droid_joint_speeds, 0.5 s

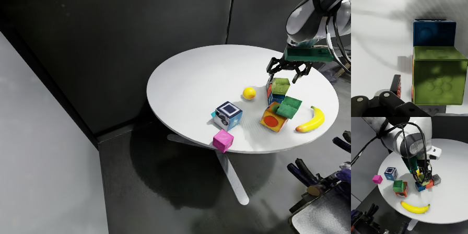R joints -3 36 -9 -118 12 155 21, 571 -127 102, 1 0 -100, 66 75 1, 88. Camera 217 516 524, 66 -24 -71, -42 -90 -8

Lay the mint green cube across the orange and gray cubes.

[0.30, -0.42, -0.15, -0.47, -0.02, 0.05, 0.52, 0.00]
